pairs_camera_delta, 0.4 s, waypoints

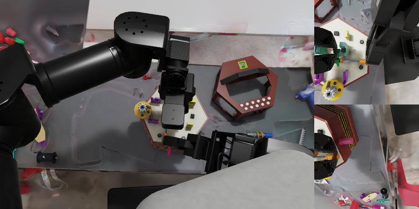R 27 107 770, -60 -1 80, -76 -29 -58, 11. L 54 23 762, 5 48 88, -99 -8 9, 10. Camera 914, 0 -31 -95

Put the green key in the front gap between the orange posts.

R: position x=+1 y=+0 z=+0 rotation rx=-0.5 ry=-0.6 rz=-0.3 grip=-11 | L: position x=+0 y=-2 z=+3 rotation rx=+1.1 ry=+0.2 rz=-0.7 grip=-10
